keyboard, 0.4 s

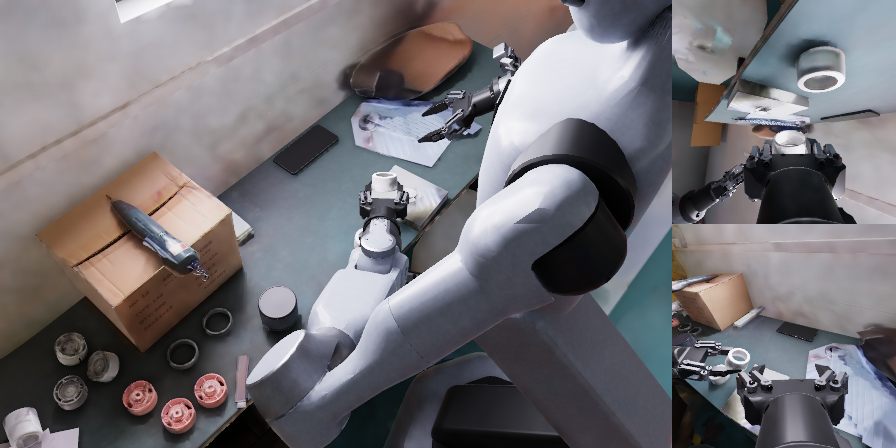R 183 829 1042, -80 58 14, 18 1 98, 90. L 101 889 931, 9 25 96, -99 7 8, 53. Camera 1018, 0 74 68, 100 0 0

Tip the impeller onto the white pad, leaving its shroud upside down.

L> a36 f10 s45 i3 j1 x10
